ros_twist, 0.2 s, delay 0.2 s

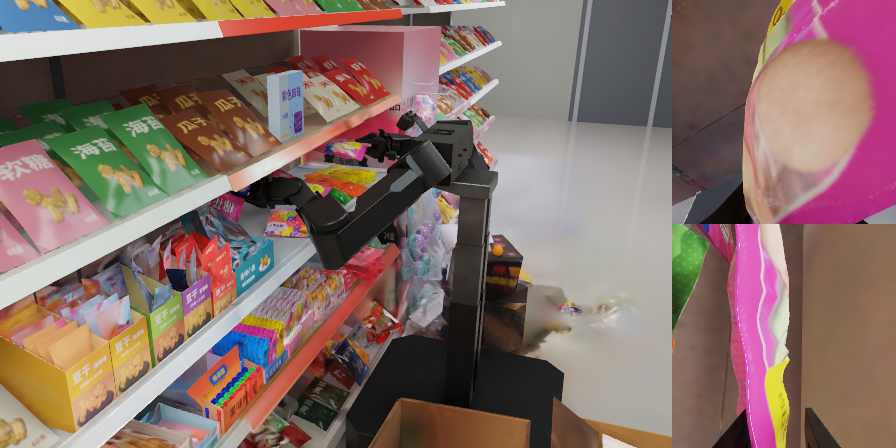R 330 -212 173, 76 64 11, -17 4 98, 26. L 465 341 145, 98 15 -11, 6 -82 -57, 29. Camera -393 1723 644, 36 -87 -34, -92 -38 0

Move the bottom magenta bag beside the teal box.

right_twist: {linear: {x: 0.000, y: 0.000, z: 0.000}, angular: {x: 0.00, y: 0.00, z: 0.00}}
right_gripper: {position: 0.000}
left_twist: {linear: {x: 0.003, y: 0.031, z: -0.013}, angular: {x: -0.59, y: -0.14, z: 0.35}}
left_gripper: {position: 0.000}
